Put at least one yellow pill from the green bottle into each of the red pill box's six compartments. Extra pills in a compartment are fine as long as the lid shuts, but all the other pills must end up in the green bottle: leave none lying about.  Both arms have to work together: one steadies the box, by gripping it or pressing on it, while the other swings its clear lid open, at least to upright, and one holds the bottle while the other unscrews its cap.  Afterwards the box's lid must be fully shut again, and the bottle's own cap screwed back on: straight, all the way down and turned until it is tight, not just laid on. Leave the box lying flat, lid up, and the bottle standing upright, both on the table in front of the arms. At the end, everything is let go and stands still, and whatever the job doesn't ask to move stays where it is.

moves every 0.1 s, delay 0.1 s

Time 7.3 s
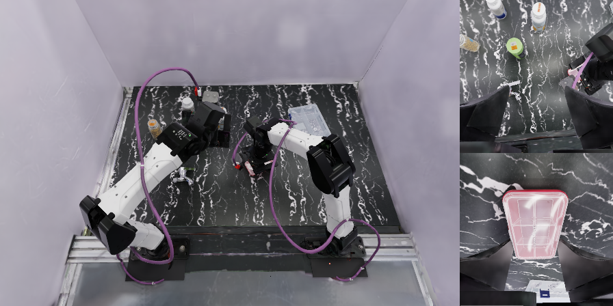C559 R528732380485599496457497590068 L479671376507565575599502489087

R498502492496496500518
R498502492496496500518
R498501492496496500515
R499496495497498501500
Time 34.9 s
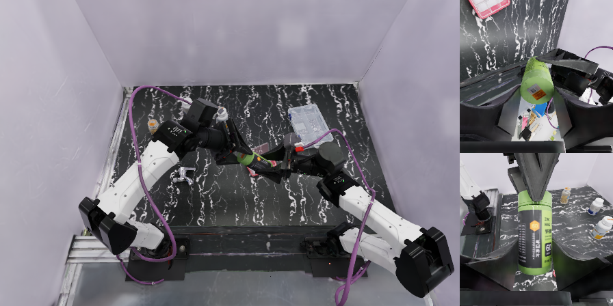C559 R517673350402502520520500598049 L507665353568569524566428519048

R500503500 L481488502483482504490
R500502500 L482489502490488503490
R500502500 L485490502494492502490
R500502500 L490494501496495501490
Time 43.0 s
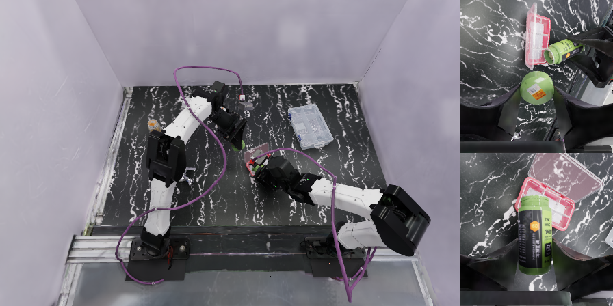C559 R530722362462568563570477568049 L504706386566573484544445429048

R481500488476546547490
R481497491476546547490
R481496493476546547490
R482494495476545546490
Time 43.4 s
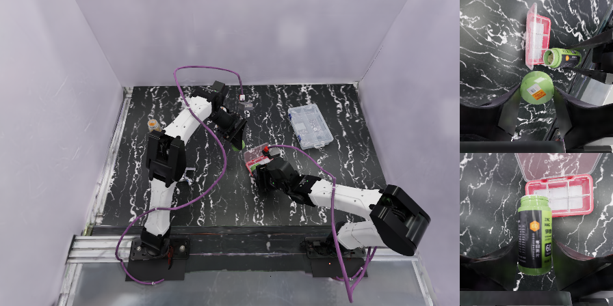C559 R525722360461567564592522533049 L504706386566573484544445429048

R483492497476544545490
R487492499481535536490
R491494499486527527490
R495496499492517517490
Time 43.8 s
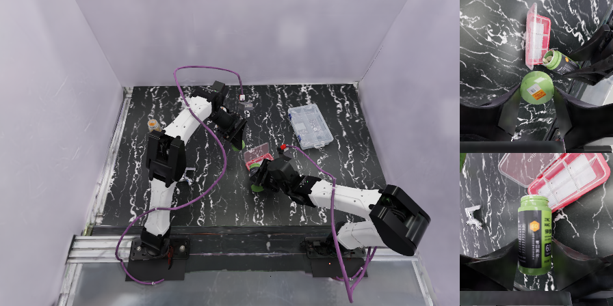C559 R521720359461566564583555494049 L504706386566573484544445429048

R498498499496511510490
R500500498498506506490
R500500498500504504490
R501501498501503502490
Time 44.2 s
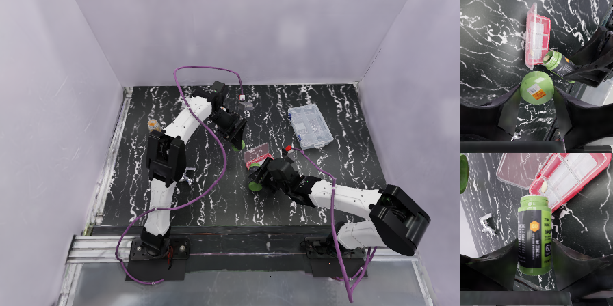C559 R519719359461566564574564479049 L504706386566573484544445429048

R501501498501502502490
R501501498
hold
hold
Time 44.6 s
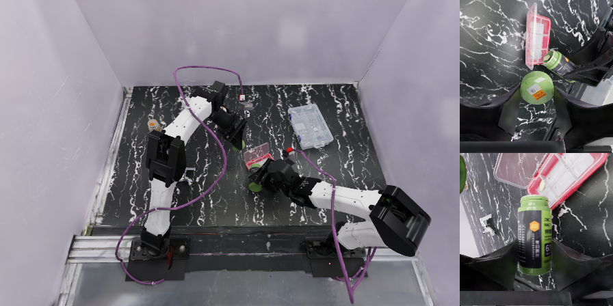C559 R520720359461565565572565477049 L504706386566573484544445429048

hold
hold
hold
hold
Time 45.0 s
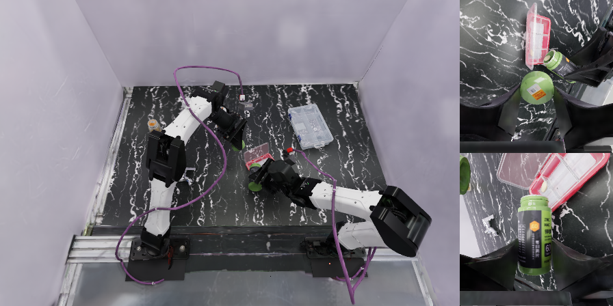C559 R519719359461564566572566478049 L504706386566573484544445429048

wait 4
R503502499503494493490
R505503498507488488490
R510505499515478477490
R515507499521469468490
R519508501526463461490
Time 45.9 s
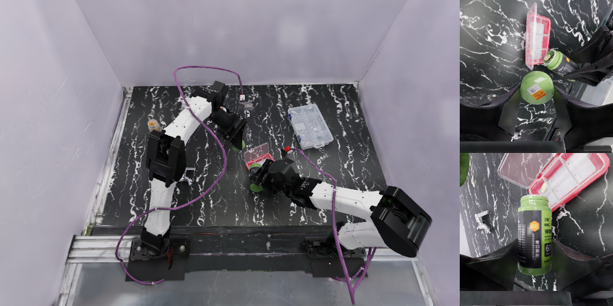C559 R521720359461564566580559490049 L504706386566573484544445429048

R521508503529460458490
R521505507530459457490
R521503510531458456490
R519499513531458455490
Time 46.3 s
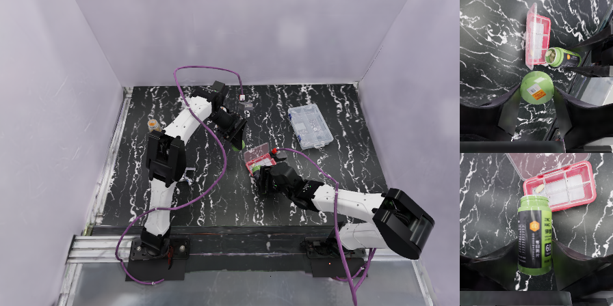C559 R526723358460563567592524532049 L504706386566573484544445429048

R517497515530458455490
R515494517530458454490
R513493518530458454490
R511491518529459454490
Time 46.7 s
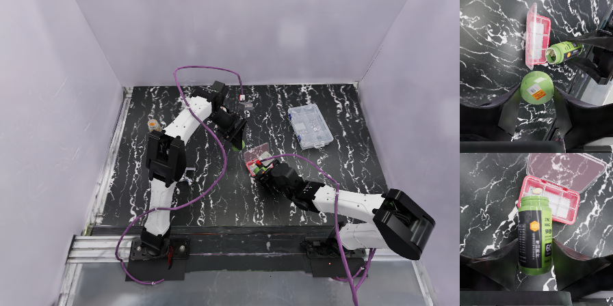C559 R531723361460562567572476565049 L504706386566573484544445429048

R509490518528460455490
R506491514523468464490
R504493511517476473490
R502496508511485483490
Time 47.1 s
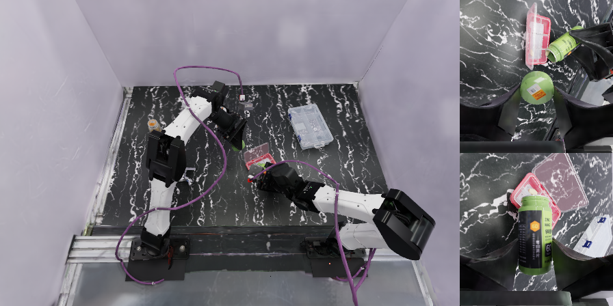C559 R534721365460562568531440573049 L504706386566573484544445429048

R501498505506491490490
R500499504504495494490
R500500503502497497490
R500500503501498498490
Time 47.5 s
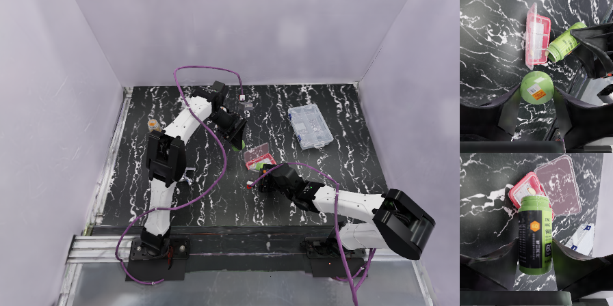C559 R534720366459561568518433572049 L504706386566573484544445429048

R500500502
R500501502
hold
hold
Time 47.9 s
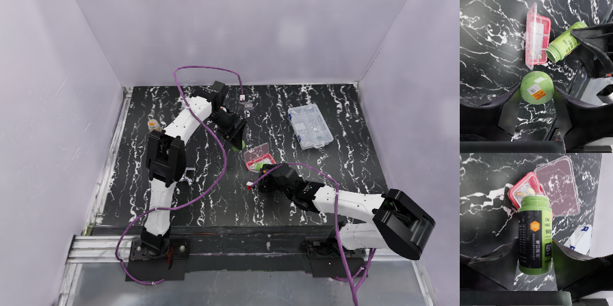C559 R534720366459561568515431571049 L504706386566573484544445429048

R498501500
R498501500
hold
hold
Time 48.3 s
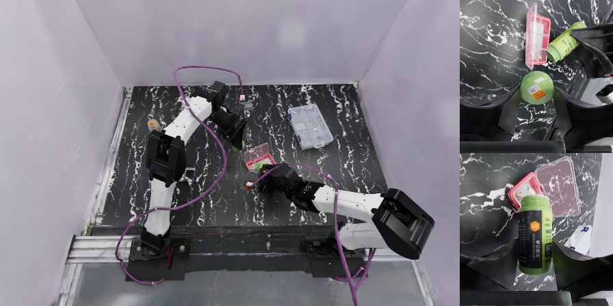C559 R534720366459562568515431571049 L504706386566573484544445429048

hold
hold
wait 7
R500500499497506506490
R499501497493511512490
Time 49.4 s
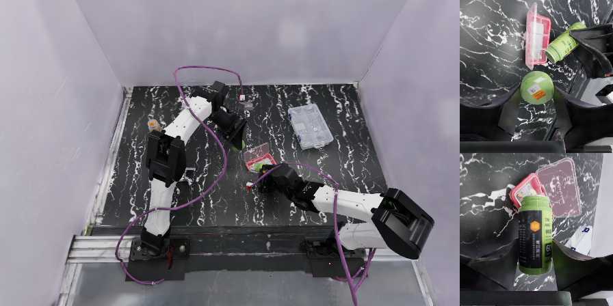C559 R534720366459562567515432572049 L504706386566573484544445429048

R502503495485522523490
R504504494478530532490
R506504494473537538490
R506504492470540541490
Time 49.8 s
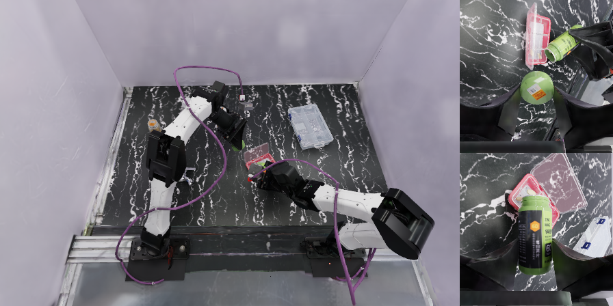C559 R533721366459562567534442574049 L504706386566573484544445429048

R502502490470541543490
R498501489470542544490
R491500487471542545490
R486499487471543545490
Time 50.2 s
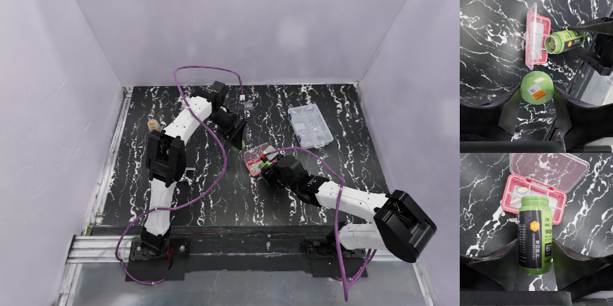C559 R535723365462564566579487559049 L504706386566573484544445429048

R482495488472543546490
R481493491472544546490
R482491494472544545490
R483490496473544544490
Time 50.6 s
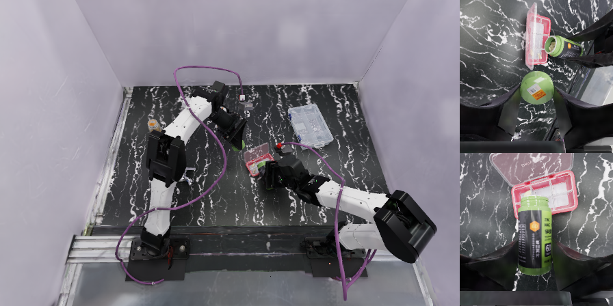C559 R531722362461565565592533522049 L504706386566573484544445429048

R487491497478535535490
R491492498484526526490
R496495499490517516490
R498497499494510509490
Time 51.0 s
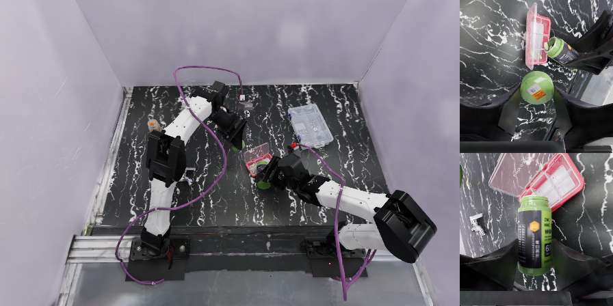C559 R527720362461565565579560488049 L504706386566573484544445429048

R500498499497506505490
R501498499498504503490
R502499499499503502490
R502499499
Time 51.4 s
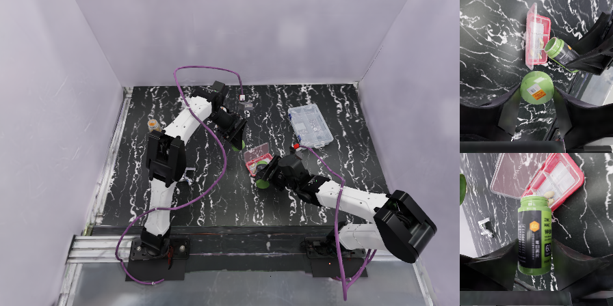C559 R526720362461565565573565479049 L504706386566573484544445429048

R502499499
R502500499
R503500499
R503502498
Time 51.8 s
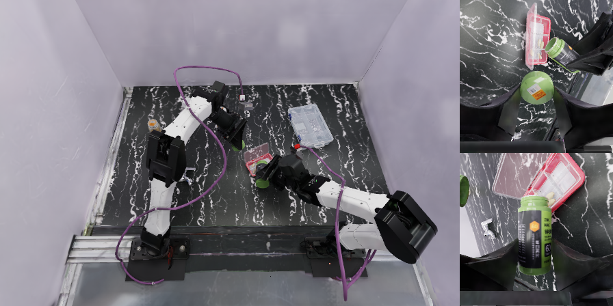C559 R526719362460565565571566478049 L504706386566573484544445429048

R503503498
R502504498
R502505498
R502505498
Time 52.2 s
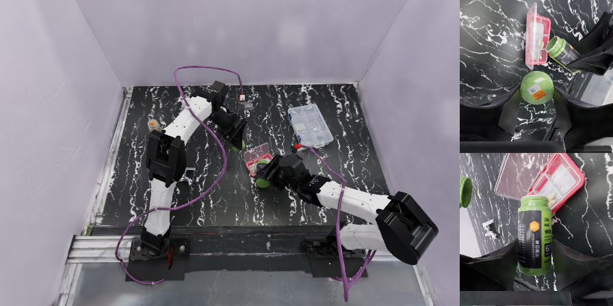C559 R526718362461564566571567478049 L504706386566573484544445429048

R501504498
R501504498
R501504498
R501503498
R500502499
R500501499
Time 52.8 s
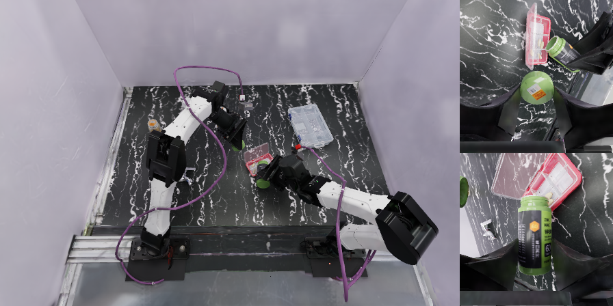C559 R527719362461565566572566477049 L504706386566573484544445429048

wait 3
R503501500503494494490
R506502500507488488490
R515504503513477477490
R524504507518469469490
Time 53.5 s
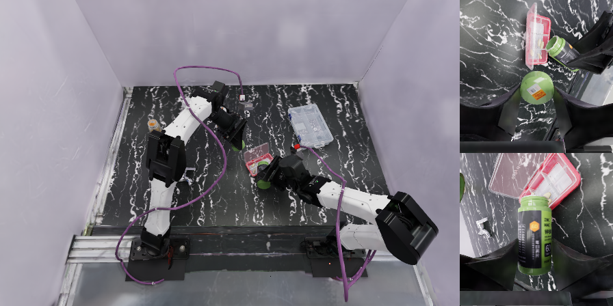C559 R528720361462565565577562483049 L504706386566573484544445429048

R531504510521463464490
R535502514523460462490
R534499515524458461490
R532498515524456460490
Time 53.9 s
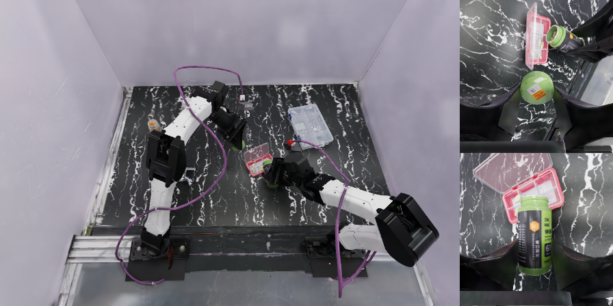C559 R537722364464567565593534517049 L504706386566573484544445429048

R525497514525454459490
R520496513526453458490
R513493513526452458490
R511492514526453458490
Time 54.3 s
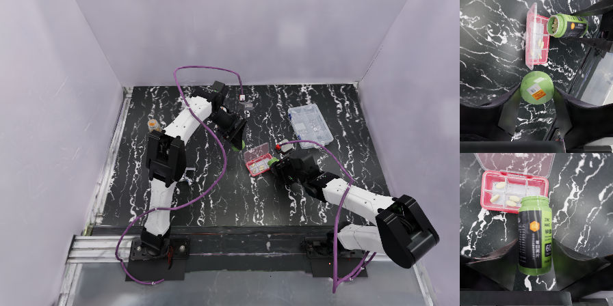C559 R544723368464567565582491556049 L504706386566573484544445429048

R509490515527454458490
R506488516527454458490
R504488514523461465490
R502488513519469473490
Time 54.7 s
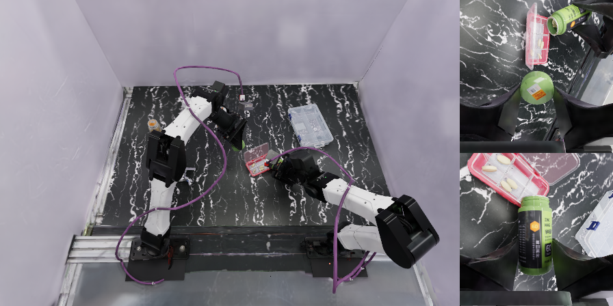C559 R548722371464568564542451576049 L504706386566573484544445429048

R499490510513479483490
R498492507508487491490
R498493505505493496490
R497494504504496499490
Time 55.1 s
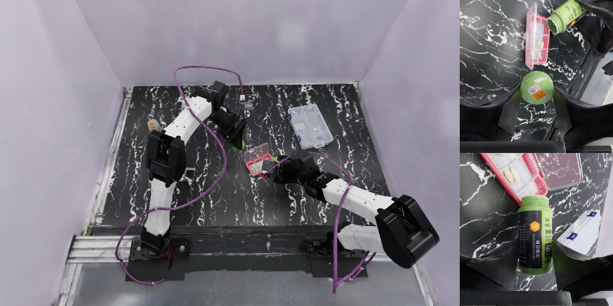C559 R549721373464568564516437576049 L504706386566573484544445429048

R497494504503497501490
R497494503502498501490
R497495503502498502490
R497495503502499502490
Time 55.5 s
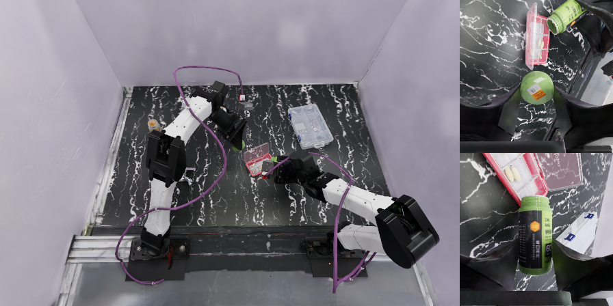C559 R549721373464568564513436576049 L504706386566573484544445429048

R497495503
R497495502
R498497501
R499498501
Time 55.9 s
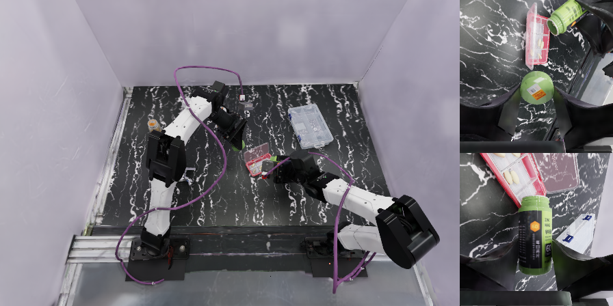C559 R548720373462567564513435575049 L504706386566573484544445429048

hold
hold
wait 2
R500501498496506506490
R499502496492512512490
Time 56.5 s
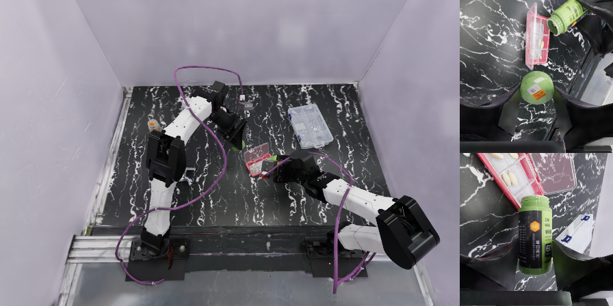C559 R548719374462566565513435575049 L504706386566573484544445429048

R496504491485523523490
R492505487479532531490
R489505485475539537490
R486504484472543540490
